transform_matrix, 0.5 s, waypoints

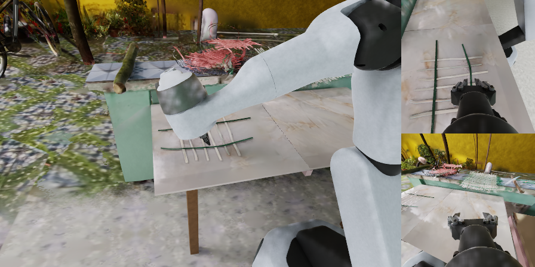R 298 -322 187, 78 22 -58, 27 -96 -1, 90. L 359 399 38, -5 -42 -91, -99 11 0, 28. Camera -363 597 655, 77 -18 -61, -23 -97 0
right matrix: 0.559 0.269 0.784 0.298 0.151 -0.963 0.223 -0.322 0.815 -0.007 -0.579 0.187; gripper: 0.090
left matrix: -0.099 -0.994 -0.052 0.359 -0.900 0.112 -0.422 0.399 0.425 0.005 -0.905 0.038; gripper: 0.028

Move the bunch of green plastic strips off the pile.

left matrix: -0.097 -0.994 -0.050 0.357 -0.900 0.109 -0.422 0.394 0.425 0.004 -0.905 0.008
